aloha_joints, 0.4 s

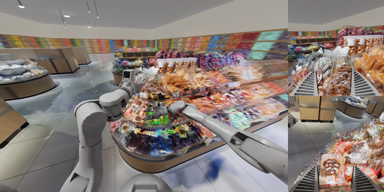R joints -20 -43 -44 -92 18 -13 45, 584 18 994, 29 79 -55, 95 -20 22, 79. L joints 42 4 16 -157 -31 77 32, 590 56 1337, 97 -23 -10, -23 -97 0, 78. Base. Camera 53 25 1551, 84 -1 -55, -1 -100 1
[0.737, 0.076, 0.276, -2.734, -0.537, 1.344, 0.550, 0.65, -0.349, -0.758, -0.776, -1.611, 0.315, -0.233, 0.787, 0.66, 0.000, 0.000, 0.000]

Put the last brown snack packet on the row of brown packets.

[0.737, 0.076, 0.276, -2.734, -0.537, 1.344, 0.550, 0.66, -0.341, -0.749, -0.786, -1.600, 0.305, -0.230, 0.789, 0.66, 0.000, 0.000, 0.000]
